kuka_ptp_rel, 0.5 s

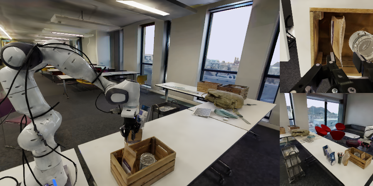R joints -26 -17 4 -146 0 128 68, 388 -159 256, -4 -1 -100, 100 1 -4, 39. Camera 14 -739 717, 58 77 -26, 80 -59 3

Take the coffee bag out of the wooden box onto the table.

PTP_REL {A1 -0.04, A2 4.16, A3 0.16, A4 -1.95, A5 -0.12, A6 5.84, A7 0.32}
GRIP(39.6)
